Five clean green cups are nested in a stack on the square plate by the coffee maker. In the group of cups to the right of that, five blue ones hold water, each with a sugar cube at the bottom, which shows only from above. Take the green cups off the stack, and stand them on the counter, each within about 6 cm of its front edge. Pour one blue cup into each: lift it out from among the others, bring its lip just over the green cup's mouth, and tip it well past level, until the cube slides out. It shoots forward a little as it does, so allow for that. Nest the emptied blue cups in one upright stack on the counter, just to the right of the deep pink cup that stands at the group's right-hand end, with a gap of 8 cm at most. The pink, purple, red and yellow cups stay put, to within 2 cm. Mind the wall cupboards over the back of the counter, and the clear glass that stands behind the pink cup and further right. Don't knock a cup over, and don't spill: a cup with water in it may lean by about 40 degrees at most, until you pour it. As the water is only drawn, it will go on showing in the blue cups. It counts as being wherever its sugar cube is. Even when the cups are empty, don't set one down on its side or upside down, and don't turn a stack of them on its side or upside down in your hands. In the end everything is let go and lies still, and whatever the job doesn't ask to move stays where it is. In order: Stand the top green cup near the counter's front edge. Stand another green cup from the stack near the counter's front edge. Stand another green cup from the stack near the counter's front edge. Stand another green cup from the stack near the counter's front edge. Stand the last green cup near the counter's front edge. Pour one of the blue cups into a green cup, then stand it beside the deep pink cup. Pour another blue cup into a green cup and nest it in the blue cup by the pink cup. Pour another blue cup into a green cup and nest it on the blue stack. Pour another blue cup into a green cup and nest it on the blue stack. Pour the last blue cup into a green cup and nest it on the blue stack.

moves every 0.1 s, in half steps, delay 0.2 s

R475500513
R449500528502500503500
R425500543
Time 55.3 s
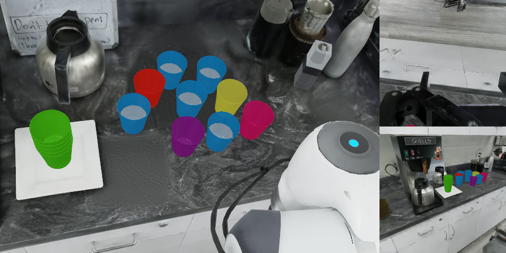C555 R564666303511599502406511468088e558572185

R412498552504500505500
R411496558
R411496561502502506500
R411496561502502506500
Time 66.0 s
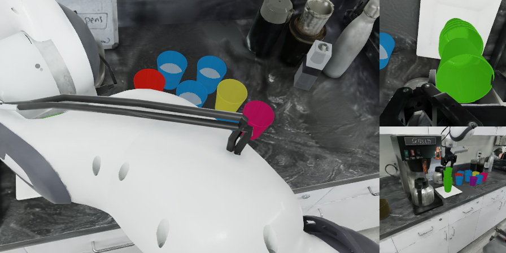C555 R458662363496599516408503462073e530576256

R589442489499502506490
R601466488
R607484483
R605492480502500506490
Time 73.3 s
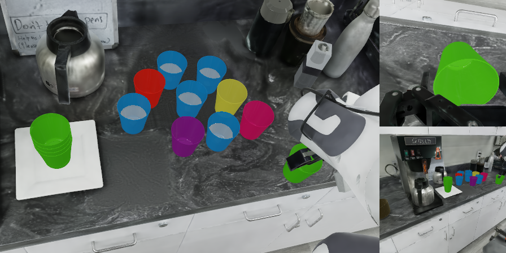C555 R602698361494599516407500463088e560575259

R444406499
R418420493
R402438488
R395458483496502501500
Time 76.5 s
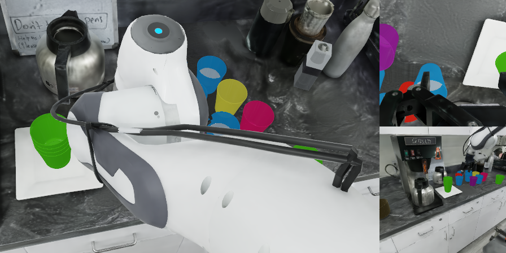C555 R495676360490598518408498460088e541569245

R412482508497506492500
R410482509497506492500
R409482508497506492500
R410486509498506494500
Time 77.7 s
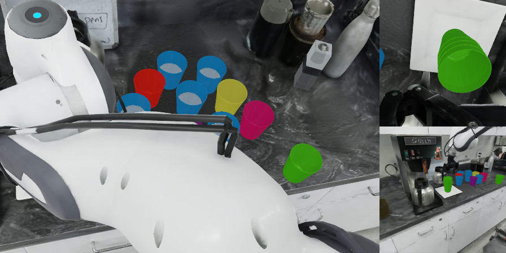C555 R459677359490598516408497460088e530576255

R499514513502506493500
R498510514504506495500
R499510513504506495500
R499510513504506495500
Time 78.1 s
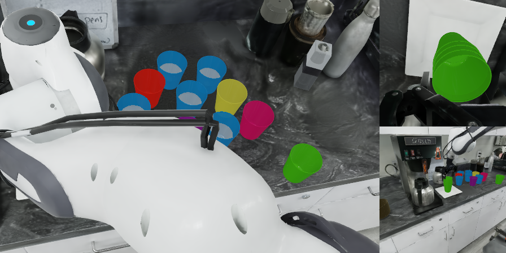C555 R458682359491599514408497460088e529577258

R500510510504506495500
R500504510504506495500
R502498509504506495500
R502494509504506495500
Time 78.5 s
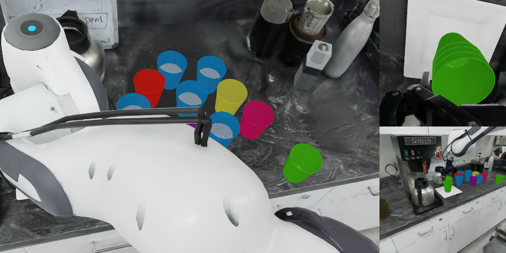C555 R458685359491599514408497460088e528578259

R503490508504506495500
R503490508504506495500
R503490508504506495500
R500490507504506495500
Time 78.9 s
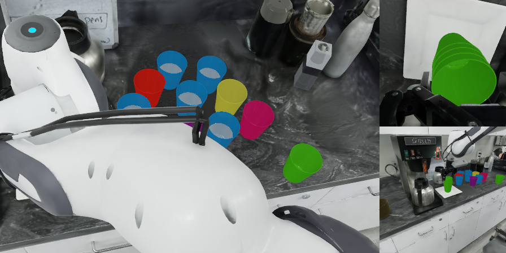C555 R458685360491599514408498460088e528579259

R501492504
R501494502
R504498499
R506500498
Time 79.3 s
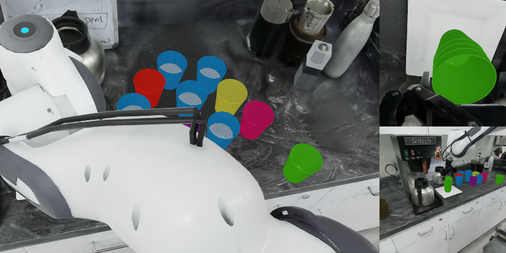C555 R457684361493598517407500463088e527579259

R506500498
hold
hold
hold
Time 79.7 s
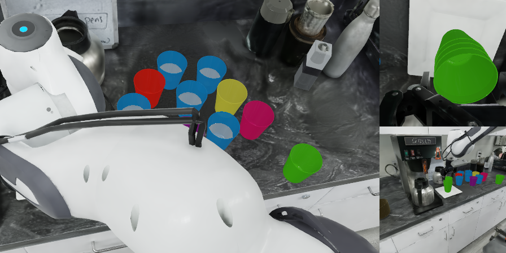C555 R458684361494598517407500463088e527579259

hold
hold
R499502498500498500460
R499502498500498500460
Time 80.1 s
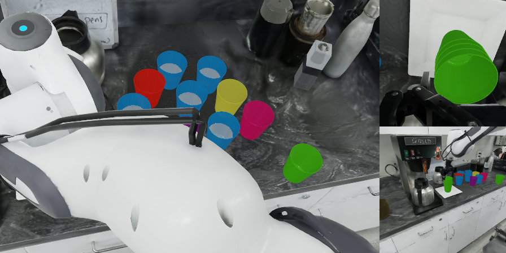C555 R458684361494598516407501463088e527579259

R500502500500498500460
R500502500500498500460
R500506497498498501460
R500506497498498501460
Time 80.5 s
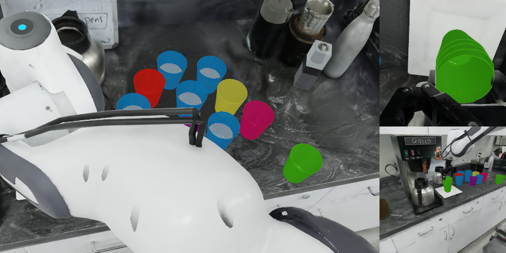C555 R458684361494598517407501463074e527579259

R500506497498498501460
R500506497
R500506497
R500506497
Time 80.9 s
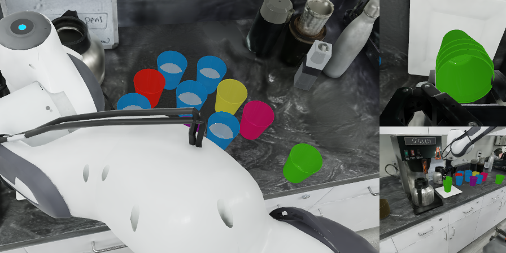C555 R458684361494598517407501463074e527579259

R500504497
R500504497
R500504497
R500504497
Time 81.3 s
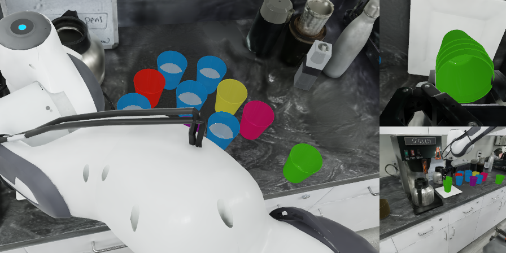C555 R458684361494598517407501462074e527579259

R500504497
R500504497
R500504497
R497486502
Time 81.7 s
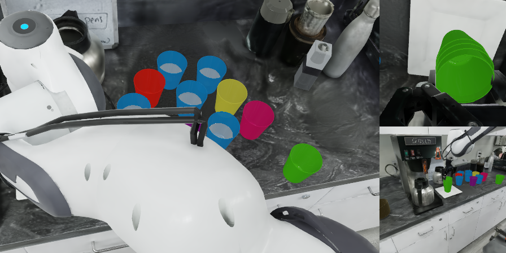C555 R458684361494598516407500462074e527579259

R492468506
R492440506
R492410506
R494384509
R497368510
R502362506
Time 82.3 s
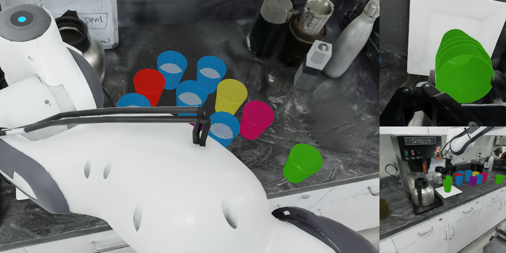C555 R457680361494599515407500462073e527578259

R505364504
R527378500
R549392499
R573418498
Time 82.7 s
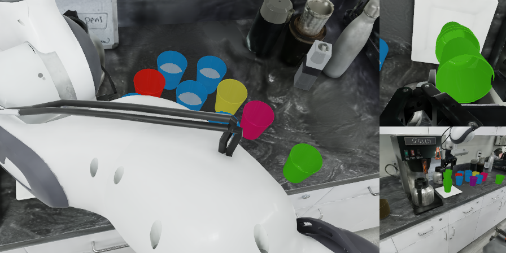C555 R457666361494599515407500462073e529576255

R589440496
R598466492
R605482487
R604490486
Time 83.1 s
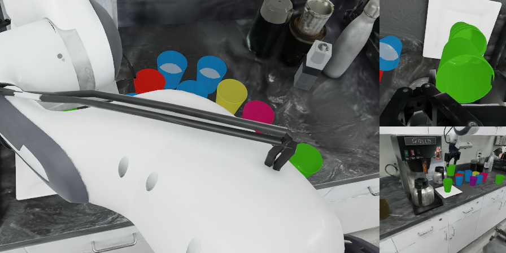C555 R466658362493599514408499462073e533573252

R601490488508502501490
R599490489508502501490
R598490488510502503490
R597490490510500503490
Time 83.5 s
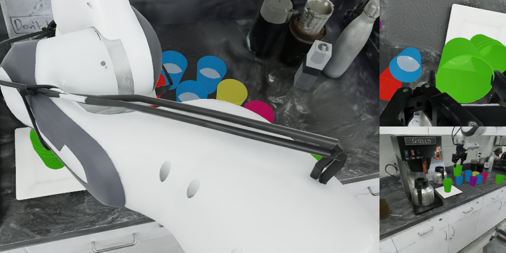C555 R481660361495599513407500462073e538571248

R597490490510500503490
R597490490510500503490
R596490492510500503490
R596490492510500503490
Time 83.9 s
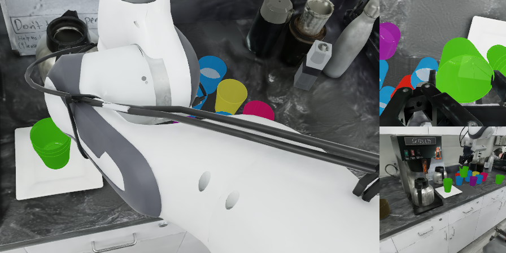C555 R495664359495599513407500462073e542569244

R595490494510500503490
R595490494510500503490
R594490496510500503490
R594490496510500503490
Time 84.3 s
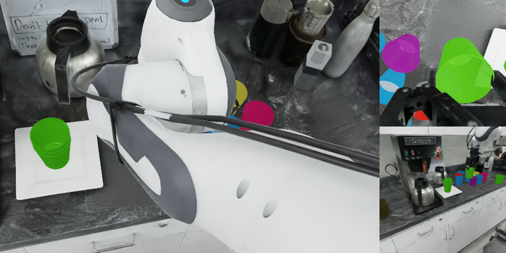C555 R509667358495599513407500462073e545567240

R594490496508500501490
R592490497508500501490
R593488498510500503490
R592490500510500503490
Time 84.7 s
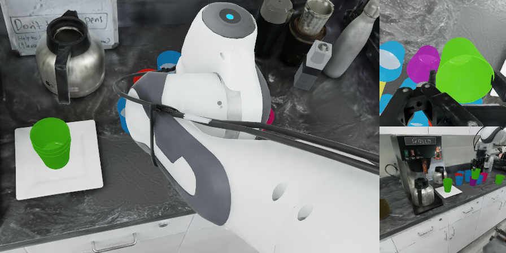C555 R523671357495599512407500462073e548567238

R593490498510500503490
R593490498508500501490
R592490500508500501490
R591490502510500500490
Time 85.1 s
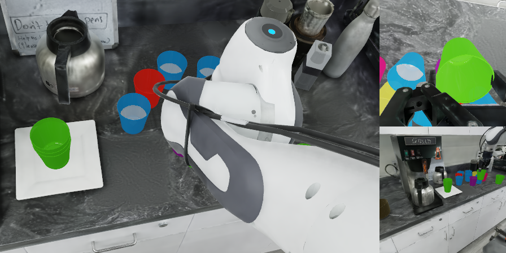C555 R537674356494599512407499462073e550566237

R591490502511500502490
R591492502511500502490
R592496504510500500490
R591504505510502500490
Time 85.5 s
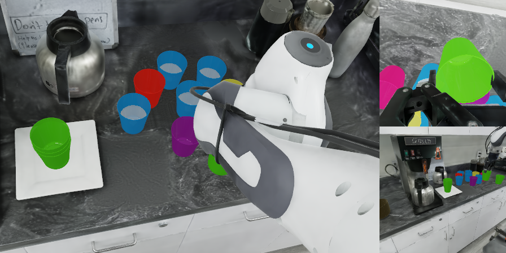C555 R551677355494599512407499462073e552566237

R588512508510502500490
R577530510507500500490
R567538513507500500490
R547530517507500500490
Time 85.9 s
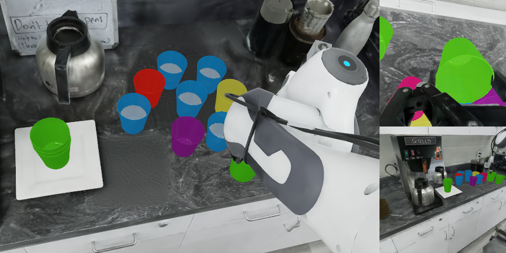C555 R564681353493599513407499463073e554566238

R533528521509500498490
R523524521508500497490
R518520521508500497490
R517516520508500497490
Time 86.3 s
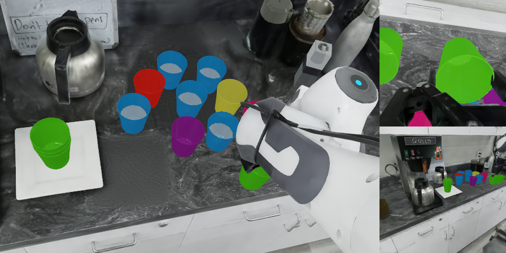C555 R571689352492599513407498463073e554568242

R517508520509500498490
R515502521509500498490
R514498519509500498490
R513498521508500497490
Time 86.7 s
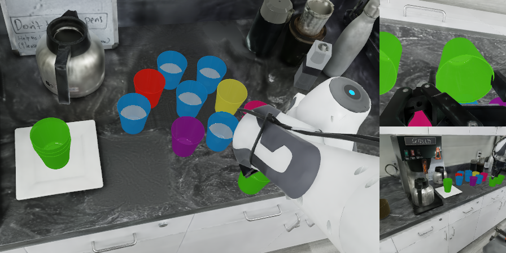C555 R572695352493599513407498462073e554569246

R510498520508500497490
R510500520508502497490
R509500518508502497490
R509500516508500497490
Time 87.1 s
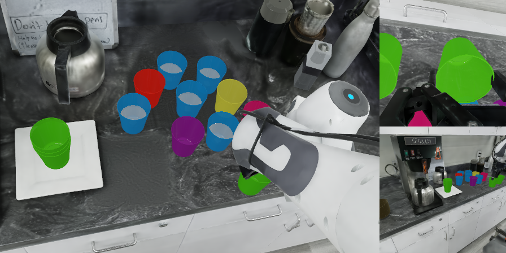C555 R572696353493599513407498462073e554569247

R509500516506500498490
R508500514506500498490
R508500514
R508500514
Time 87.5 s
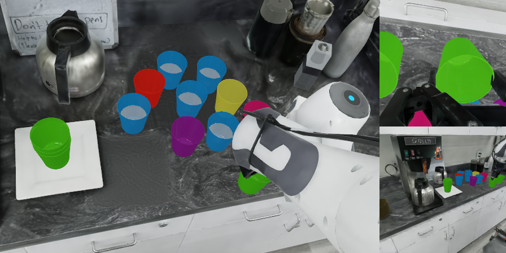C555 R572696353492599514407498463073e554569247

R507500512
R504500509
R505500506
R504500505
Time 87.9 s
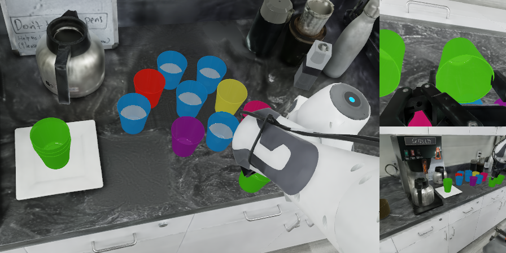C555 R573696354493598516407499463073e554569247

R502500503
hold
hold
hold
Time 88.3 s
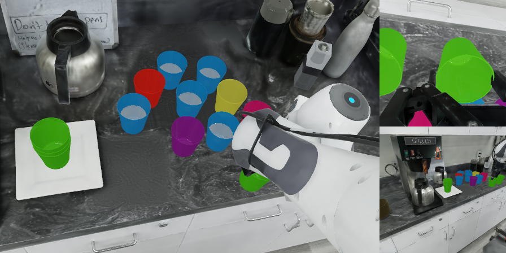C555 R573696355493598517407500463073e554569248

R501498502499500498515
R501498502499500498515
R501498502499500498515
R500496503500500500510
R496458505
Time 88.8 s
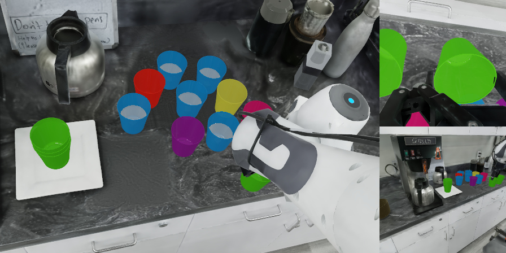C555 R573697354493598516407500463083e554569248

R492424506
R468412504
R442410495
R417426489
